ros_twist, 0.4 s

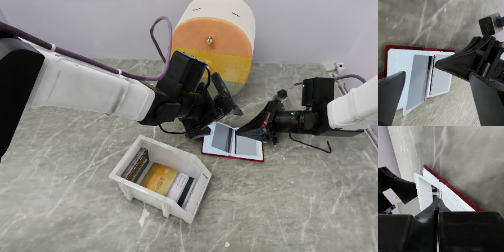R 401 -169 20, 43 78 -46, -10 -46 -88, 0. L 398 -113 61, 54 -61 -58, 3 -68 73, 91. Camera -14 -20 501, 66 -1 -75, 1 -100 3

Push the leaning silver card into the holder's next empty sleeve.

right_twist: {linear: {x: -0.001, y: -0.002, z: 0.002}, angular: {x: 0.00, y: 0.00, z: 0.00}}
right_gripper: {position: 0.000}
left_twist: {linear: {x: 0.001, y: -0.001, z: 0.000}, angular: {x: 0.01, y: 0.01, z: 0.00}}
left_gripper: {position: 0.092}
